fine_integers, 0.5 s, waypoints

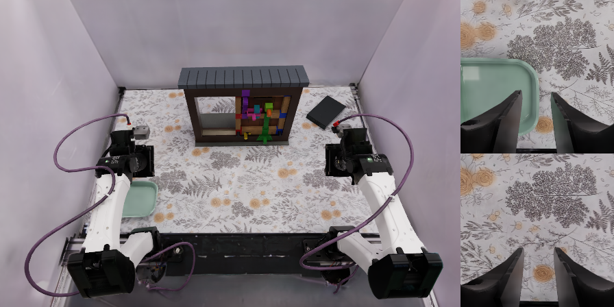R 233 -297 157, 56 1 -83, 1 -100 -1, 29. L 239 322 156, 57 -1 -82, 0 -100 1, 30. Camera -179 23 949, 51 2 -86, 0 -100 -2
23323,-29676,15652,-29895,-15,-9187,2929,23925,32210,15584,29864,4,9394,2965

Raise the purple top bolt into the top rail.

done
